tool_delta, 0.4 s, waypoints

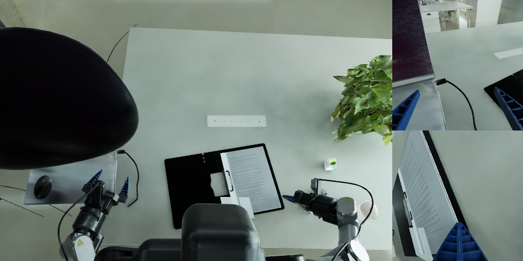R 418 1336 330, -59 69 42, 66 71 -24, 0. L -290 1109 349, 25 25 94, 97 2 -26, 101. Camera 1364, 2 90 44, 100 -2 0

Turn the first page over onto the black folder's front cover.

R496502507500500500500
